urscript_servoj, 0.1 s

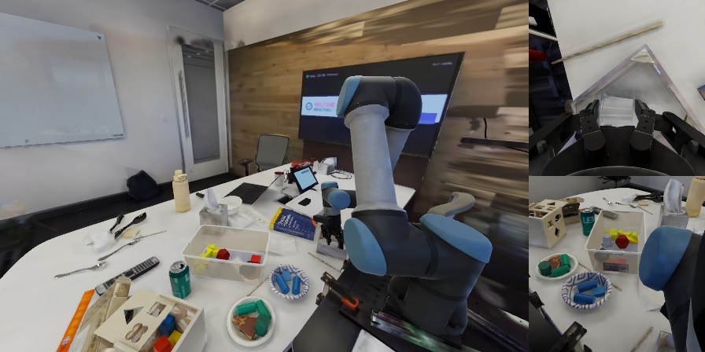R joints -233 -50 127 -152 -100 234, 312 -258 33, -29 11 -95, 92 -26 -31, 54. Camera 75 534 645, 62 -71 -34, -74 -67 3
servoj([-4.0657, -0.8679, 2.2147, -2.6506, -1.7408, 4.0917])
rq_move(92)

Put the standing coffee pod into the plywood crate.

servoj([-4.0656, -0.9040, 2.2174, -2.6182, -1.7407, 4.0919])
